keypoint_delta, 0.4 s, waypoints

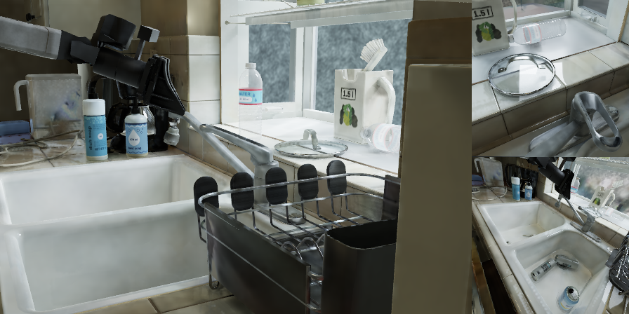R -120 127 1068, 94 34 -1, -1 1 -100, 14. Camera 320, 0 21 98, 100 0 0

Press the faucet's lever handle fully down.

R539500448502490512505488503
